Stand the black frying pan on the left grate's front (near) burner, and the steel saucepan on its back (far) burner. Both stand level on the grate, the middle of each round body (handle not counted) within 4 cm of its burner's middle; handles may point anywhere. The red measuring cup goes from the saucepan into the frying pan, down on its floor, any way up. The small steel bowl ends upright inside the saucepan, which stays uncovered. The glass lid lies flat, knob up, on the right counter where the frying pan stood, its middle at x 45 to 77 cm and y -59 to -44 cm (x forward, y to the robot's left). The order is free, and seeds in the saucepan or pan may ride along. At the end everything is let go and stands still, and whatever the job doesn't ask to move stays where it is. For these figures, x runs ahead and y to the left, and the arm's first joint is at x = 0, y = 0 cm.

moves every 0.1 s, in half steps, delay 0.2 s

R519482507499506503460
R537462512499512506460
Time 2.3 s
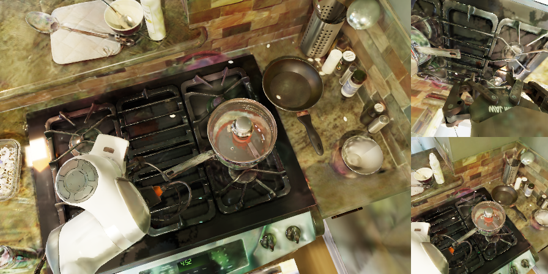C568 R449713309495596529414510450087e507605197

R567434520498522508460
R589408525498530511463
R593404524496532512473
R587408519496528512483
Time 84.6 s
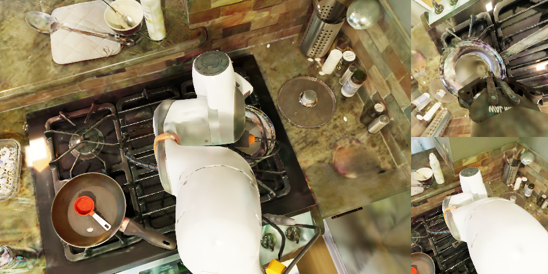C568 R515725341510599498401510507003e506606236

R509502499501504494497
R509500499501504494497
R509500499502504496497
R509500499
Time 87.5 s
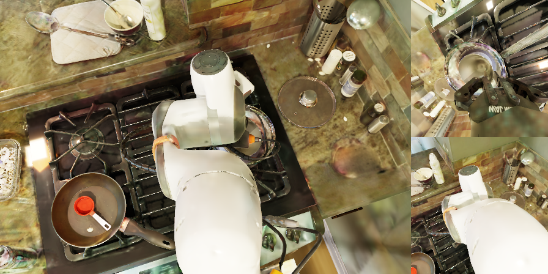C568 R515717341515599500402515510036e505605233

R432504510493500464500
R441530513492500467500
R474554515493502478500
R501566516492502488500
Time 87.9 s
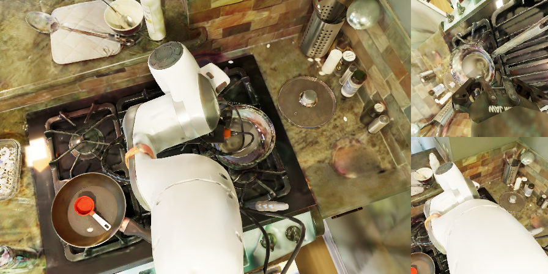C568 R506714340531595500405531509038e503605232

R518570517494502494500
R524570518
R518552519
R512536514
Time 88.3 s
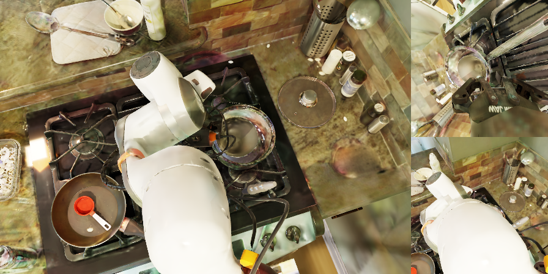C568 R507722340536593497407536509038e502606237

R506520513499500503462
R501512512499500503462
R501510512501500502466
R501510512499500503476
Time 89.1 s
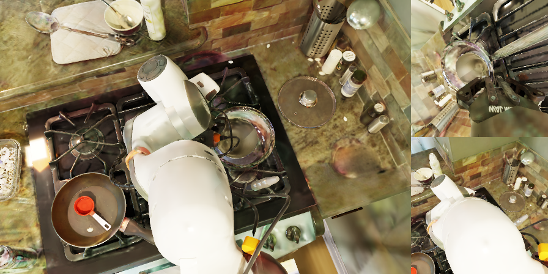C568 R509726341536593497407536509012e502607240

R494512506
R494512506
R494512506
R494512506
R494496506
R494480506
R494458506
R493438504
R492420506
R493404500
R492414496
R493428490
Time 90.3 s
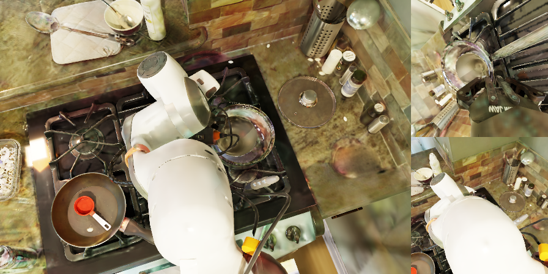C568 R508722343536593497407536510012e502607240

R494444487
R496454486
R497458488
R497458488
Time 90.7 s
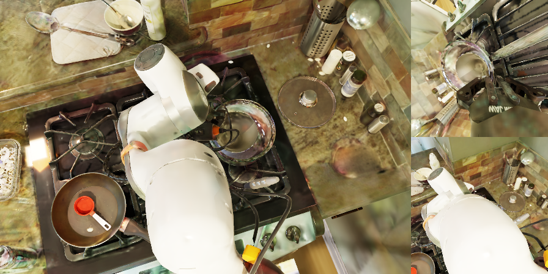C568 R508719343536593498407536510012e502606238

R496460491
R497470492
R499484496
R502498499
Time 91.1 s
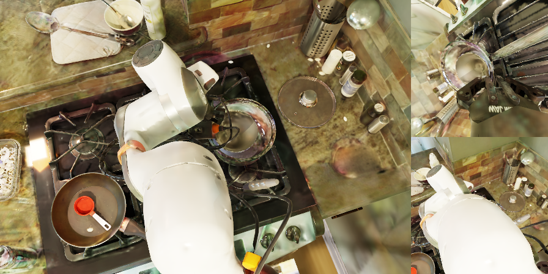C568 R507713342536593497407536509012e502606236

R503506501
R503510501
R501510502
R501510502
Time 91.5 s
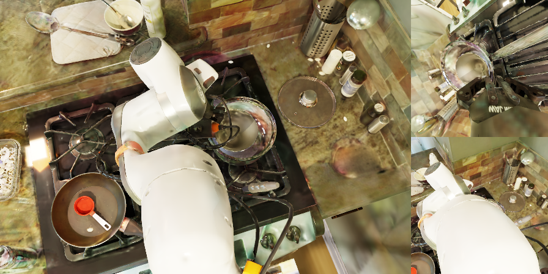C568 R508712341536593497407536509012e502605235

R501508502
R499506503
R499504503
R476500507501494502490
R449496510501490502490
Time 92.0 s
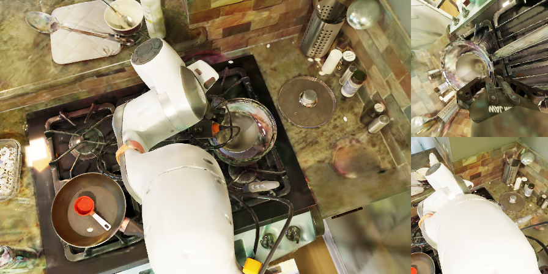C568 R508713341536593496407536509012e502605235

R422494513503484501490
R405490516503480501490
R396490517503480501490
R399490517502480499490
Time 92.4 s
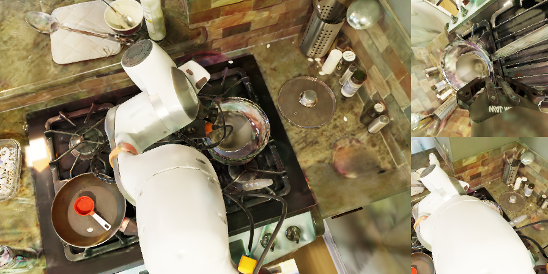C568 R500713341536593498407536503012e501606235

R400490516500482500490
R404492514500482500490
R406492510499482498490
R405492506499482498490
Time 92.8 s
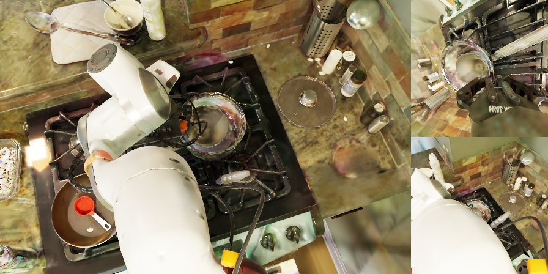C568 R484712343535594503407535492012e498606236

R404490504499482498490
R403490502499482498490
R405490501501482497490
R405492499501482497490
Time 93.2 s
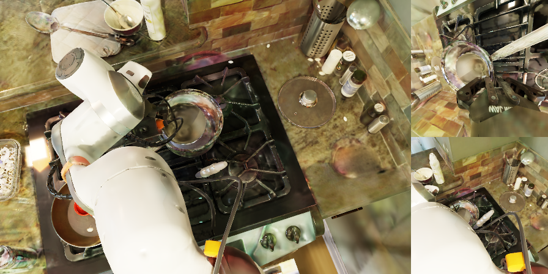C568 R469712342534594507408535483012e495607238

R407492497499482496490
R408494496499482496490
R408494496501482494490
R408494499502482496490
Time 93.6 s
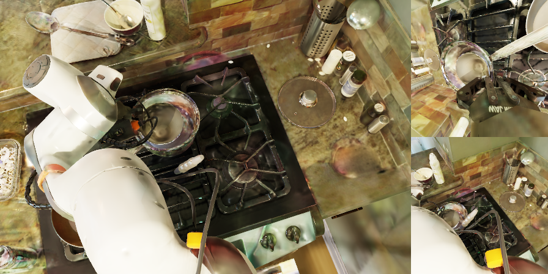C568 R454712340532594509410534473012e493608239

R409492501502480496490
R409492501504480495490
R409492501503480493490
R409492501503480493490
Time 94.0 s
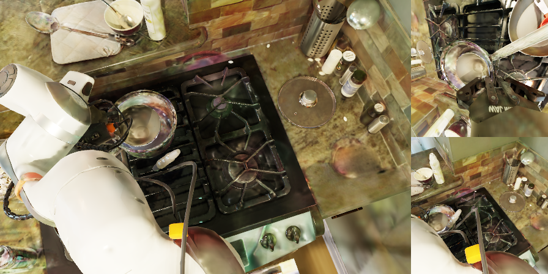C568 R439712337530594512413533464012e489609242

R407492502503480493490
R407492502504480495490
R407494505504480495490
R406494503504480495490
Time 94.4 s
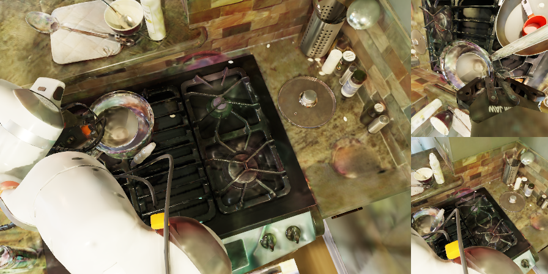C568 R423712335529594516418533454012e484612245

R406494503504478495490
R404492504502478496490
R404496504502480496490
R403498507502480496490
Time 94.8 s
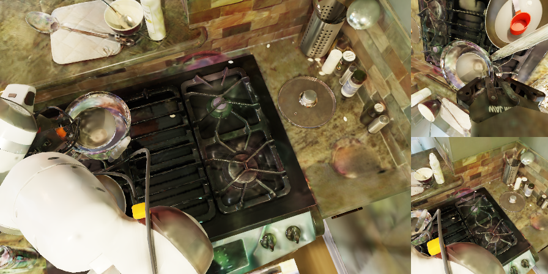C568 R409712332528594519423534445012e479615248

R413518507502482496490
R429532509502484496490
R450532512502488496490
R471536514503492498490
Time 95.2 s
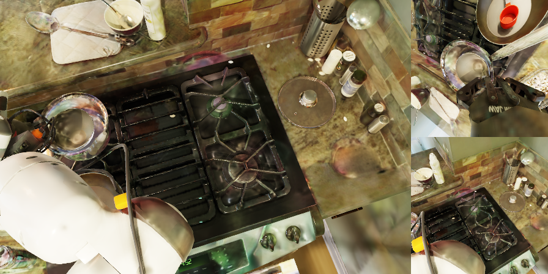C568 R398714331526594521428534439012e475618251

R482532517505496497490
R488530518506498498490
R489526517507498500490
R488522515507500503490
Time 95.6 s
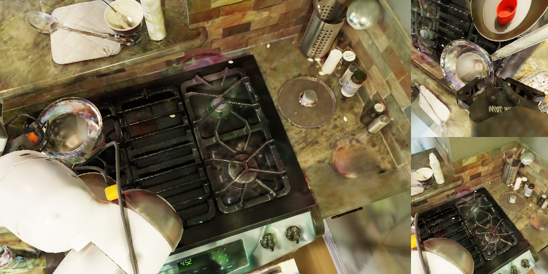C568 R395720330528594521430534437012e472621254

R490518514508500502490
R493516514508500502490
R494514513508500502490
R494516513508502502490
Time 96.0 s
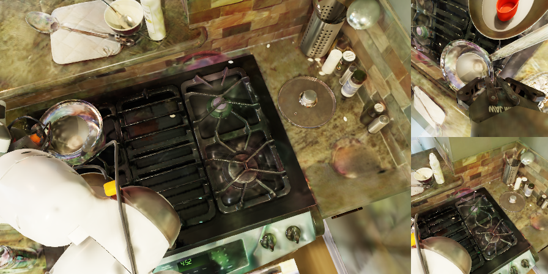C568 R394724331527594521431534436012e471623255

R495516511507502500490
R497516509506502501490
R496514508
R496514508
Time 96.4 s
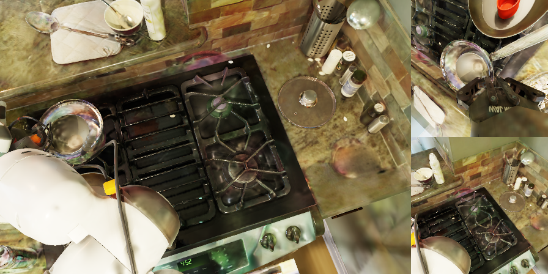C568 R394724331527594522431535436012e471623256

R496514508
R496514508
R497512507
R498510504
R497510502
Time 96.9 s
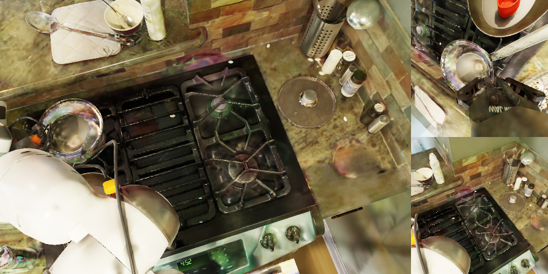C568 R394725332527593523431536437012e470623256

R497510502
R497510502
R498510501
R498510501501500502522
R498510501501500502522
R500510500500500500522
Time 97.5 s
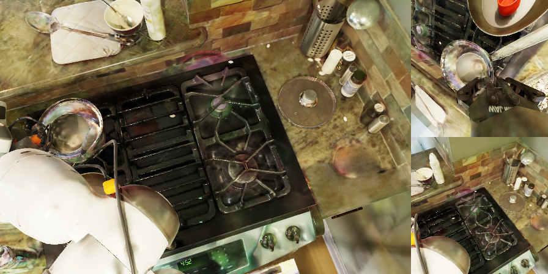C568 R394725332527593523430536438012e470623256

R504508495499500498512
R504502495
R505496497
R503494498
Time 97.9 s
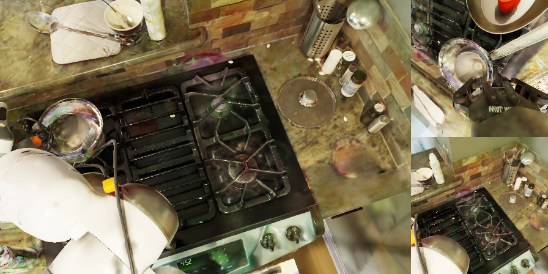C568 R393727333527593524431536438034e470624256

R503494498
R503494498
R503494498
R503494498
R503494498
R497472492
R494452487
R489418483
R483390478
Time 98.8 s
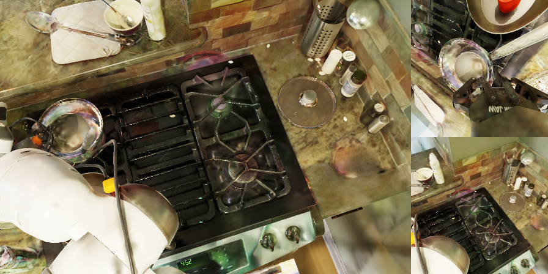C568 R393725333527593525430536438034e470623255

R484374480
R487368480494498502500
R492386484492498503500
R494408487491498501500
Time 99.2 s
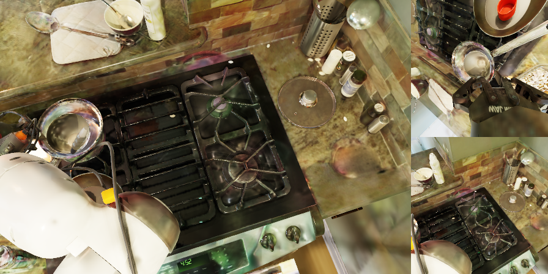C568 R392707332528592527430539440034e472620252

R493448490491498501500
R492480491491498501500
R491500489490498499500
R491508489490498499500
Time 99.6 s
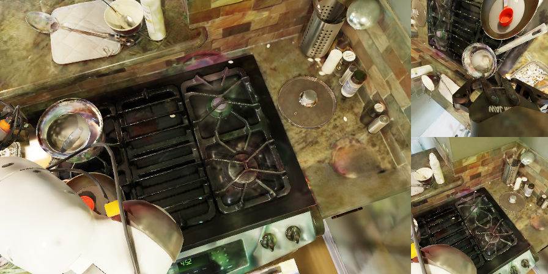C568 R393695331527592528430539440034e473618249

R489508491489498502500
R487508492489498502500
R489506495491498501500
R492506498
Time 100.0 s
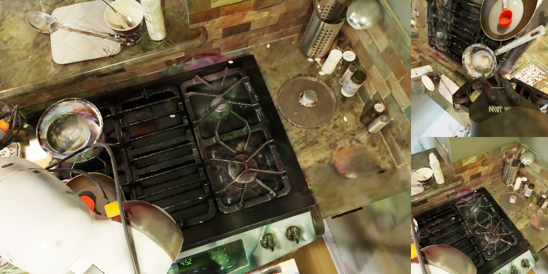C568 R392695330527593525430537439034e473618249

R493506500
R496504501
hold
hold
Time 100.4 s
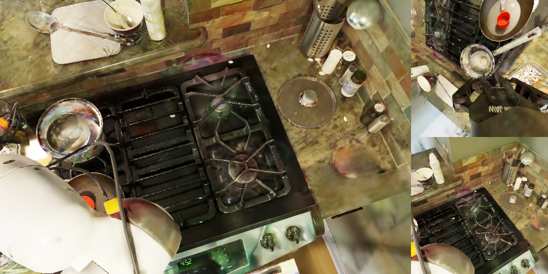C568 R391696330527593523430536438034e472619250

hold
hold
hold
hold
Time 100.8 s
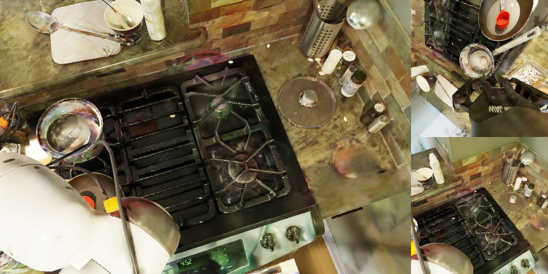C568 R391696330527594523430535438034e472619250

hold
hold
hold
hold
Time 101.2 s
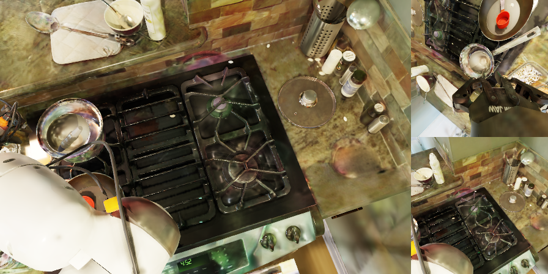C568 R391696330527594523430535438034e472619250

hold
hold
hold
hold
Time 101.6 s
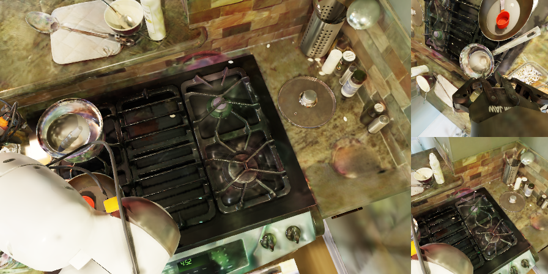C568 R391696330527594523430535438034e472619250

hold
hold
hold
hold
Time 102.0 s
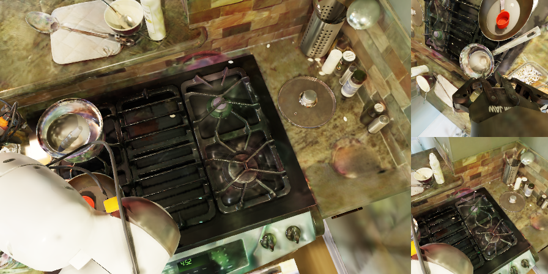C568 R391696330527594523430535438034e472619250

done
